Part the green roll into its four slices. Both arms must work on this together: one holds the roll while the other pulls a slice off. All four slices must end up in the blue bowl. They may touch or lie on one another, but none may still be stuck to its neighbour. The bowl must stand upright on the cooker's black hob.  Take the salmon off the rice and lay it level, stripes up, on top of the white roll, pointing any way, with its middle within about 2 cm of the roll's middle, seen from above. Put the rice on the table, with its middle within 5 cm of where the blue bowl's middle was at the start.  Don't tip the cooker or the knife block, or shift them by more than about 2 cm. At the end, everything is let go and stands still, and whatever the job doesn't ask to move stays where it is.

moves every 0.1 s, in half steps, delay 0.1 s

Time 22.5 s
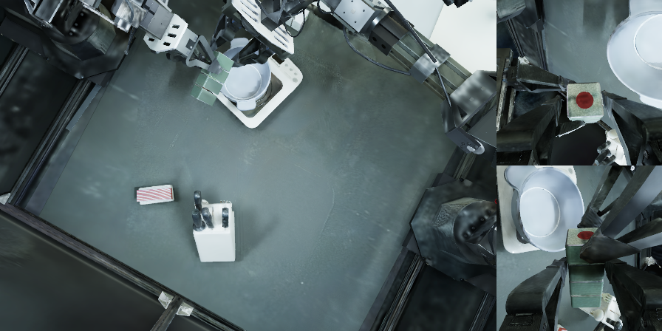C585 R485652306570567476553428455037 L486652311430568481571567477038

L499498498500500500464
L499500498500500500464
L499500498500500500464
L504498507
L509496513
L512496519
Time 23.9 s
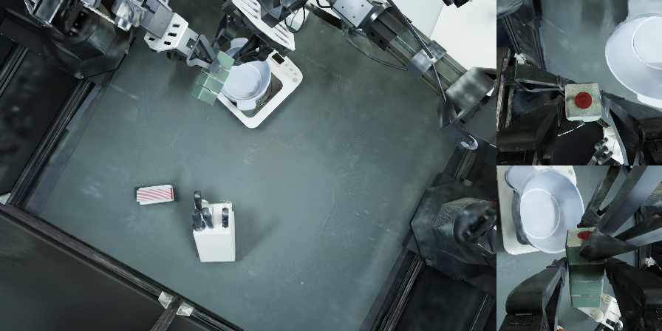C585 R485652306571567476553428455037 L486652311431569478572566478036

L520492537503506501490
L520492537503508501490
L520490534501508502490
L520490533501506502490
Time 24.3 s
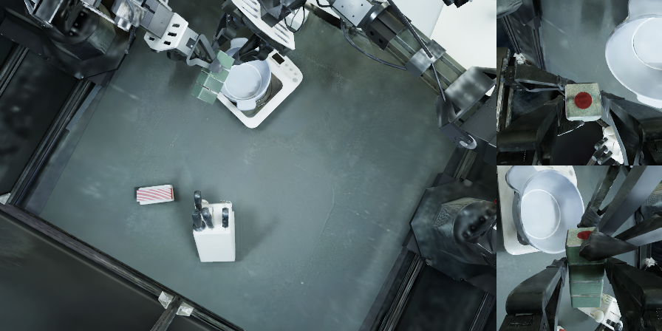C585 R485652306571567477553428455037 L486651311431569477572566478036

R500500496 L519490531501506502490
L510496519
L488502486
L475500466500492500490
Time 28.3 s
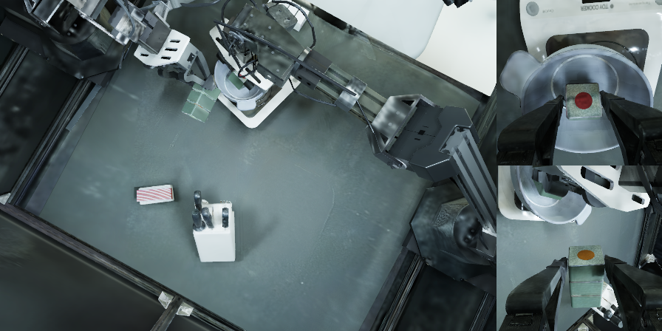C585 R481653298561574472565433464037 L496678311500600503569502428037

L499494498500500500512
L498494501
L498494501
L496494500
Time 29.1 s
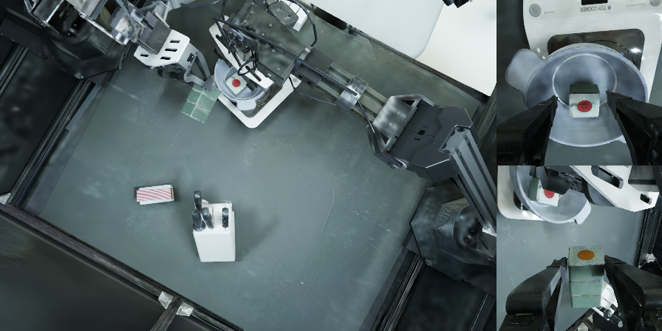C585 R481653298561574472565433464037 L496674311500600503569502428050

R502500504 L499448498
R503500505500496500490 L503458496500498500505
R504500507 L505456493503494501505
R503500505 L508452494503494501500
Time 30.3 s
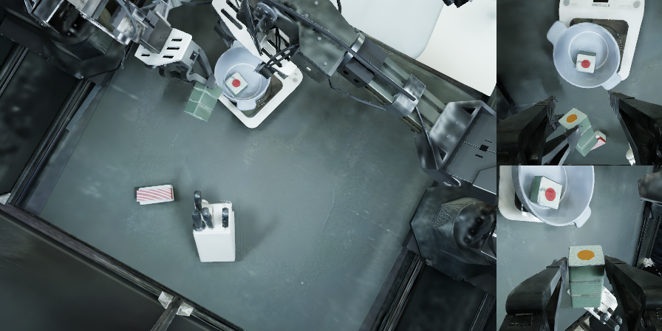C585 R482653298562574474567433467037 L497644308486598514575520437054

R508502511 L503498485510486511500
R508502511501494502490 L502500483510486511500
R510500511501494502490 L502504483511486512500
R510500511 L503506480511486512500
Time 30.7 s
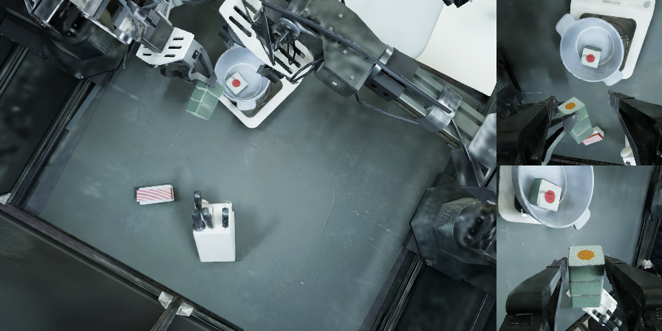C585 R482653299562575475567433468037 L498640306476595519577531444054

R510498511500494500490 L502506478512486514500
R511498512500492500490 L502508478512486514500
R513498511500494500490 L503508476512486514500
R513498511501494502490 L504510473512486514500
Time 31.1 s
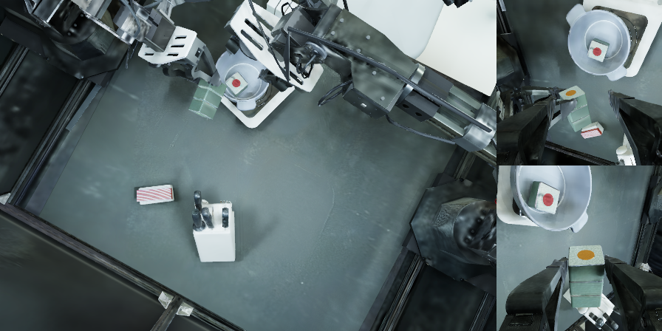C585 R484652299562574476568433469037 L498638302465590525577543453054

R515496515501494502490 L503512471515484515500
R515494512500494500490 L503514471515484515500
R518494513500492500490 L503512471516484517500
R520494512500492500490 L502516470517486518500
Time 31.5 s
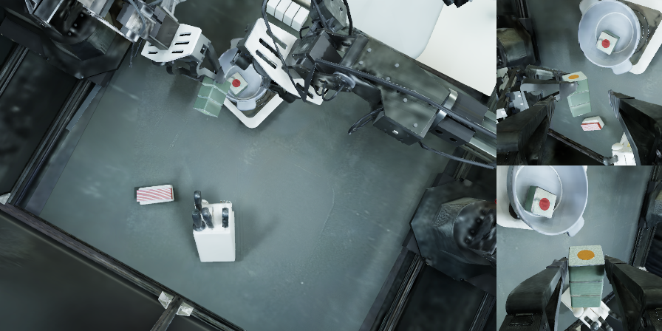C585 R486651300563574477569433471037 L499635297452582530575556465054

R524488515500492500490 L501518468519486519500
R525488516500490500490 L501522468519486519500
R521490514500492500490 L500526475514488513500
R517492511500494500490 L494532489508492507500
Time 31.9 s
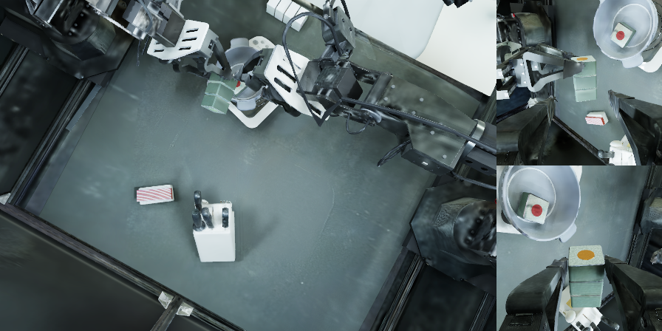C585 R489649301564574479570433474037 L499633292438571535568570478054

R513494511500494500490 L491538500504496500500
R513494511501494502490 L488544504504496498500
R513494511500494500490 L488546502
R514494513500494500490 L488552502501496497500
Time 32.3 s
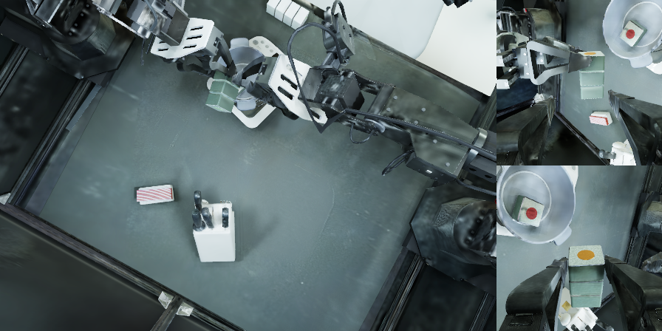C585 R491648301564574481570433475037 L498633291434565536564575482054

R513496511 L489556501
R508498511 L492554502499498494500
R505498509 L496550502498498492500
R503500510 L497548499498498492500
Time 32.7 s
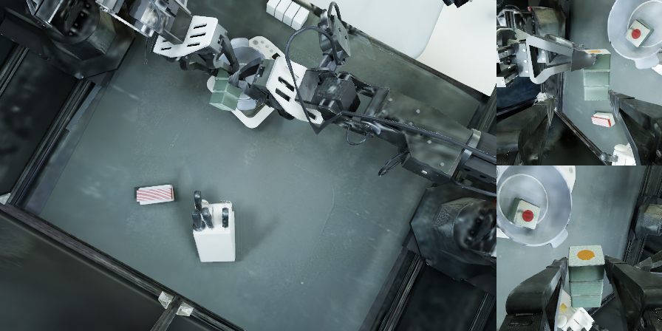C585 R492647302564574481570433477037 L497634291432563537562576484054

R505500509 L498548501498498492500
R504500507 L498548501497498490500
R503500505 L496546502497498490500
R500500504 L498534501499498494500
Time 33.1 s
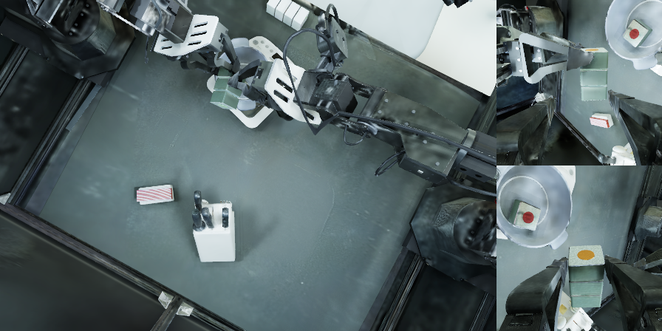C585 R493647302565574482571433477037 L497636291433564536564576484054

L500522500
L500512500
L500504500
hold
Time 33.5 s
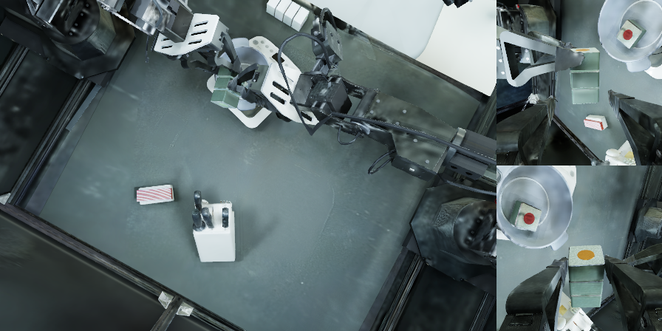C585 R493648303564574482571433477037 L496640291434566536565574484054

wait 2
L488518511
L475536522
L481528519
L479514520
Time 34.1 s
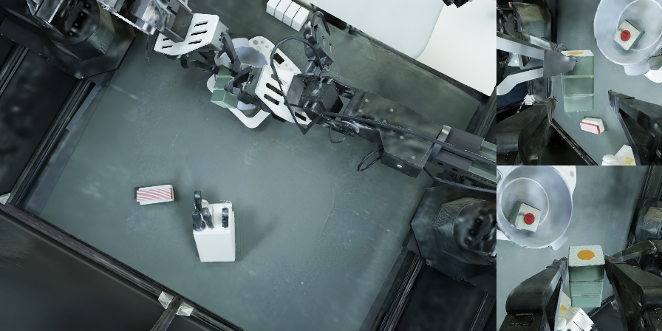C585 R493647303564574482571433477037 L495645292435567535567573485054

L476508524
L477506521
L483500518
L490492515
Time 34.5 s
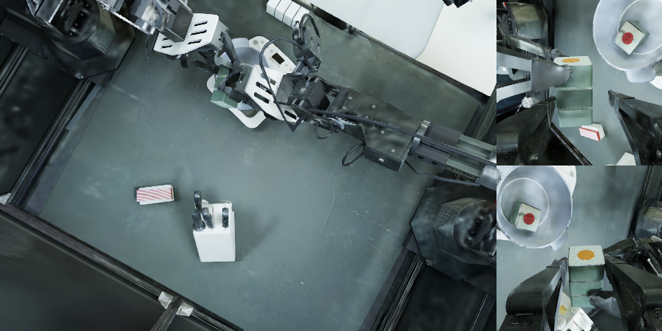C585 R493647303564574482571433477037 L491649294435567535567573484054

L493490513
L495486512
L497486511
L497486511
L497486511
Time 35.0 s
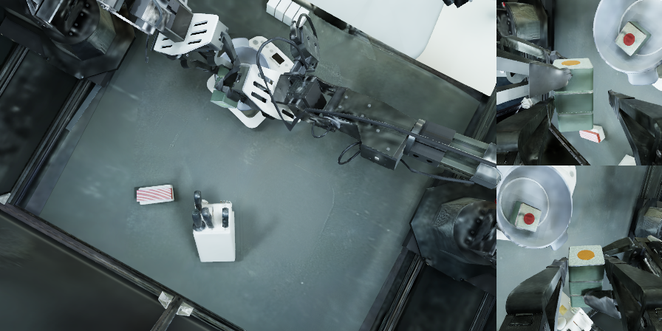C585 R493647303564574482571433477037 L491650294434567535567573484054

L498488508501502502460
L500492504500502500460
L502496504498502501460
L501498502498502501464
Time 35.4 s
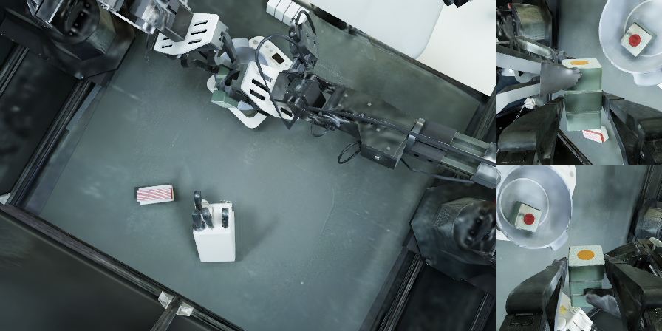C585 R493647303565574482571433477037 L490648295434566535566574485036

L502500504500502500464
L502502504500500500464
R505500509
R507500517
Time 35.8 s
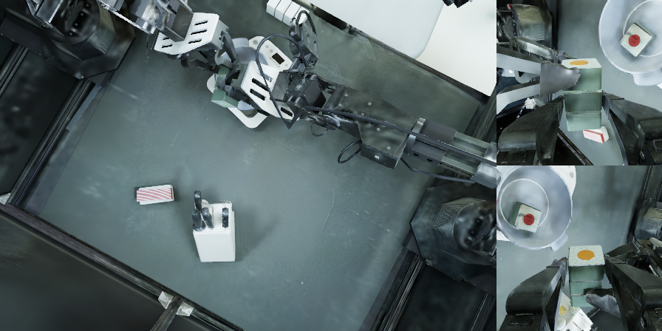C585 R493647303565574482571433477037 L490648295434566535566574484036

R507500521
R507498521
R505500522 L497500495
R506500524 L497500490
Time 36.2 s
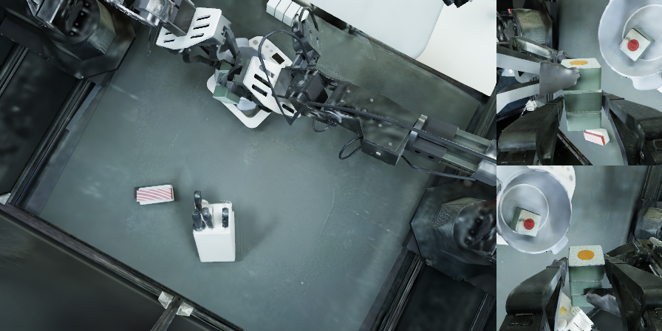C585 R494647305564574481570433476037 L491648297434566536565574483036

R507500526 L496500488
R509500529 L496502488
R509500529502494499490 L496502488
R505500522 L496502488
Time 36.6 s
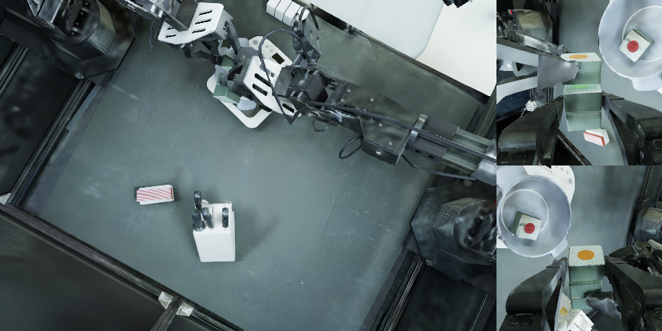C585 R495647308564574481570433477037 L490648296434566536565574484036

R499502507
R499502503 L505500509
R498504501 L505500509
R498504501 L505500509
R498504501 L503500505
R498504501 L503500505
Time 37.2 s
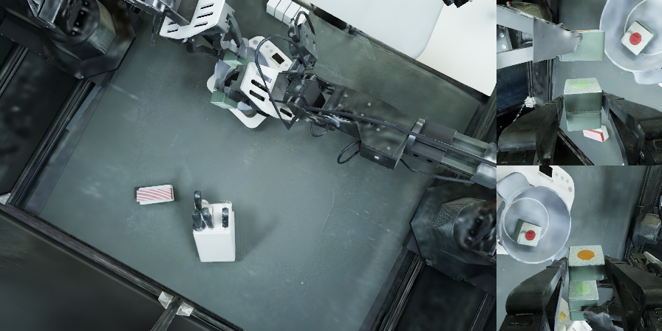C585 R495647309565574483570433477037 L490648294434566535566574485036

R498504501 L503500505
L503500505
hold
hold
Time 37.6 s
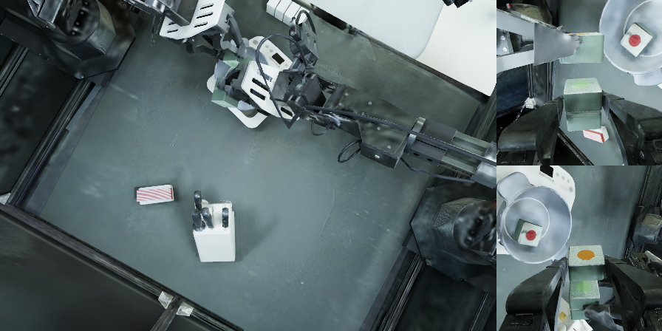C585 R495647309565574483570433477037 L490648295434566535566574484036

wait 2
R499508507514504506490 L512502498497502499490
R498516513529508512490 L524502494495504498490
R498520513538510516490 L538502496492506498490
R499516507542512516490 L541494496491508500490
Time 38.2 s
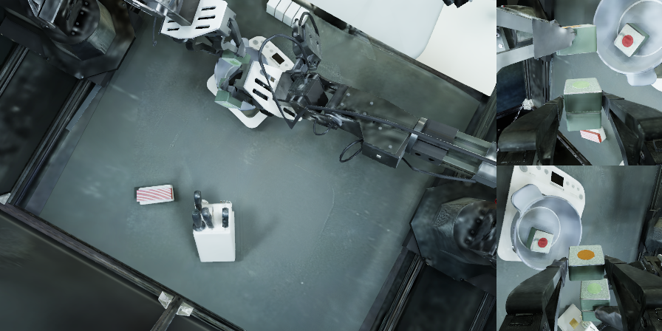C585 R494650312561579490573440469037 L492649295435568534566573482036

R499514507544514515490 L544494502493508499490
R500510504543514513490 L545498503493508499490
R501508502544512511490 L546496510494510501490
R504506498543512509490 L547496516496510500490
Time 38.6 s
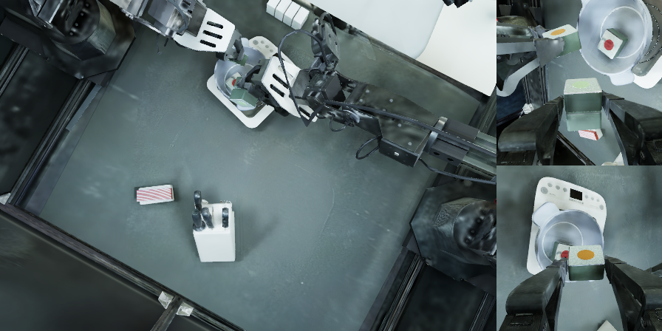C585 R493654314552585508576458450037 L499650296438570534566571475036

R505504493545512508490 L545494521496510500490
R504502491547512507490 L544492524496510502490
R507504487546512505490 L539490527499510503490
R509506482542512503490 L535488527499510503490
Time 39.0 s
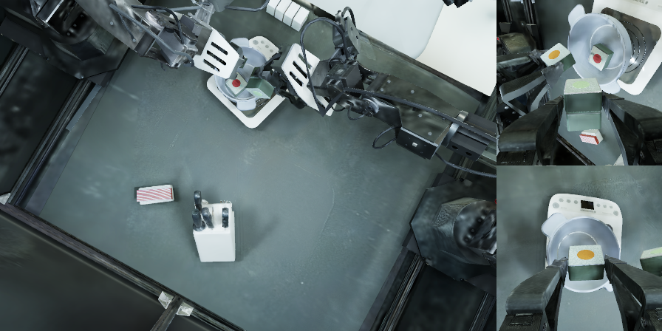C585 R493656314548583528574479436037 L507649300440571537563570468036

R510510481538510500490 L522486525498510505490
R512514480535510497490 L513484525499508507490
R512530485526508498490 L499482519500506509490
R511544487517506498490 L488480515499506512490
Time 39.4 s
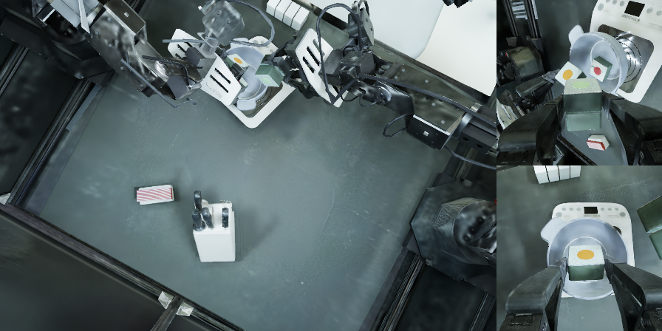C585 R494660311549576543570495429037 L511648305440570539559572463036

R510546493508502498490 L479480511501504511490
R503546496 L478484509500502509490
R497528499 L482490505
R496512502 L488494502
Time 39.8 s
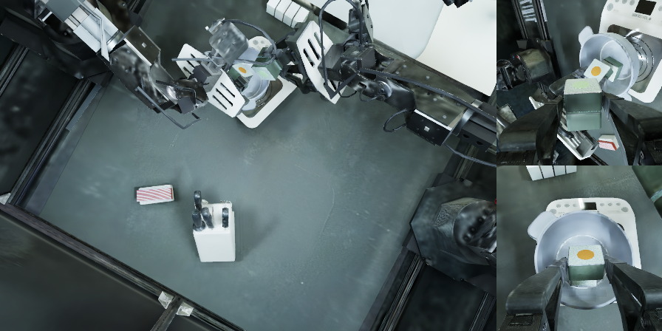C585 R496669310550574546570497428037 L509645307438567541554574461036

R497500499 L489496501
L491498500
R497498499 L493498499
L494496501
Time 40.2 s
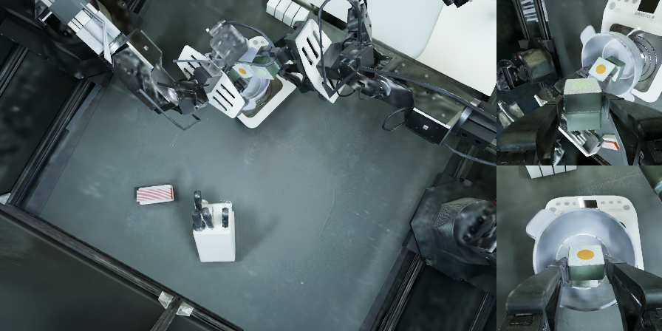C585 R496670310550574546569498428037 L508645308437567541553575460036

R497498499502500499515 L496498500
R497498499502500499515
R498498501502500499513
hold
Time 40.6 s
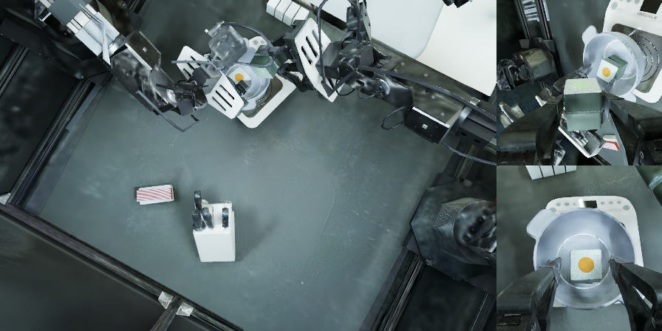C585 R496669310550573546569498428050 L508645308437566541553575461036

hold
hold
hold
R491472491 L501496502499502503490
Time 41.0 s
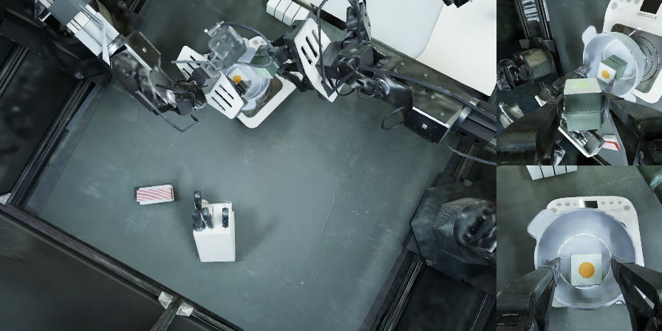C585 R496669310550573546569498428051 L508645308437566541553575461036

R484444483 L505496504
R486440482 L506492506499504503490
R491432471485496490500 L506492508497506504490
R493426465477488483500 L509488509497508506490
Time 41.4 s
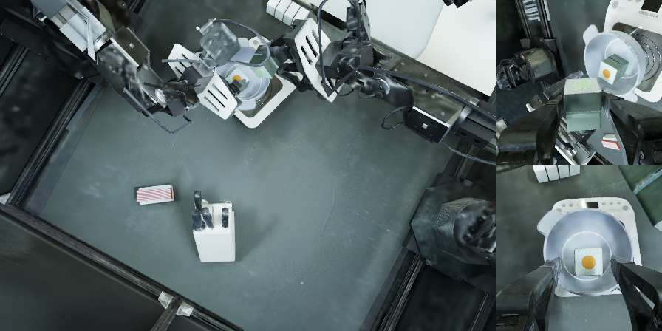C585 R493663309550573547569499428051 L508645308437566541552575460036

R497440468481490485500 L509488509498506505490
R499444469477488483500 L509488509498506505490
R502440470473484478500 L510488506498506505490
R505430466469482476500 L509488504497506506490
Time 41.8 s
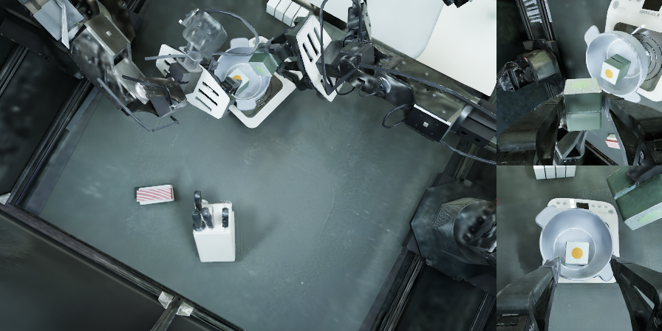C585 R491654304553573542574484435051 L508644309436565541550576458036

R506426468466480475500 L508490502496506505490
R509428470466480475500 L509490500496506505490
R509430475469482476500 L505490497497506506490
R509450482479490482500 L505490497496504505490
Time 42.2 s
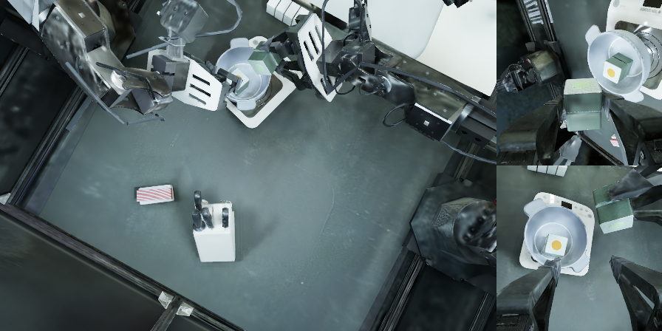C585 R491643300559572536578462450051 L507644309436564541547576455036

R511454487482490483500 L502490492497504506490
R515454490480488483500 L503492489496502505490
R517454489480490483500 L503494489496502505490
R514466493486494487500 L504492491
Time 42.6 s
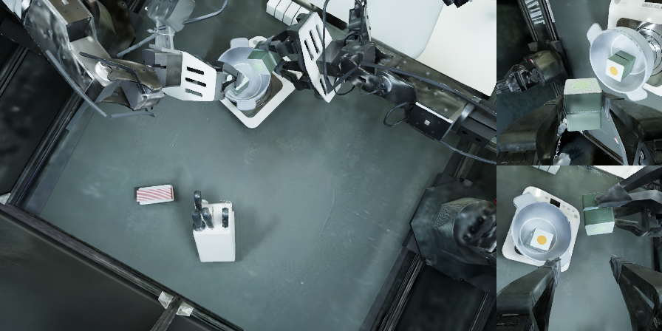C585 R492637298563571533577450461051 L507643309435564541545576453036

R519480497490496489500 L506494490
R520488499492498493500 L503494489497502504490
R523490501492498493500 L502494487
R526494507494496494500 L502496487
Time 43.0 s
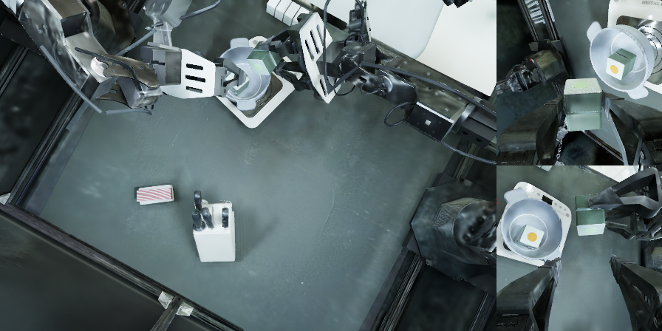C585 R494635297565569530575444465051 L507643309434563541543576452036

R525496509494494494500 L501494484497500504490
R525500509494496494500 L501494484
R522500507495496496500 L500494487
R514500506 L501496488
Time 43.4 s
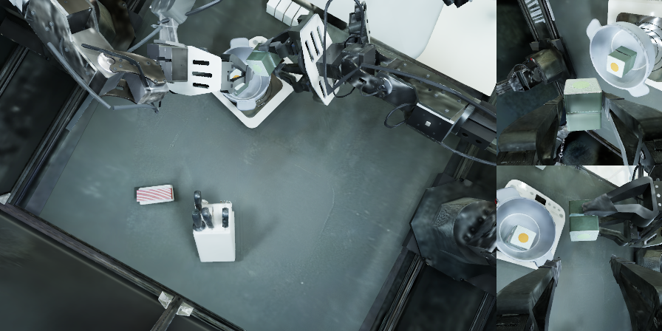C585 R497635298567568529574440469051 L507643308434563541542576451036

R509500504 L503496489
R509498504 L503494489
R509498504 L503494489
R507498505 L502496492
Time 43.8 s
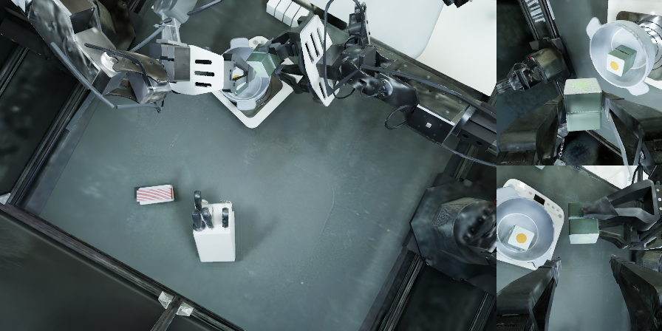C585 R497635298567568529574440470051 L507643307434563541542576451036

R506498503 L503498496
R505496502
R504498500
R503496496
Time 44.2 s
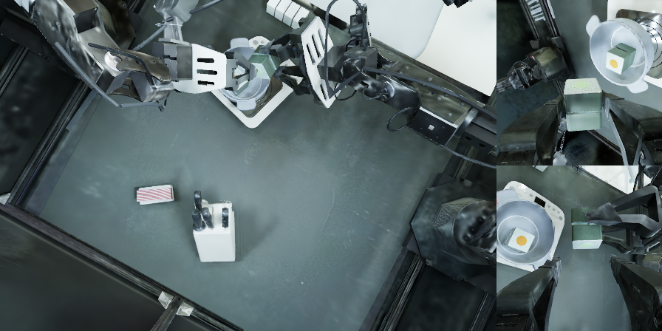C585 R498635299567568530574440470051 L507642307433562541542576451036

R502496499
hold
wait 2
R516516505502500499500
R532534510
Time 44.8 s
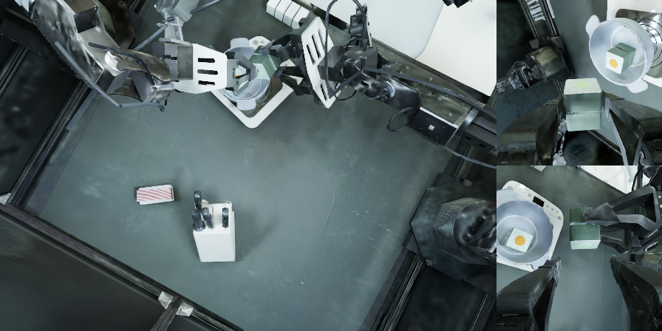C585 R499635299567568530574440470051 L507642306433563540542576451036

R526530511
R520528512
R518532513
R515530512
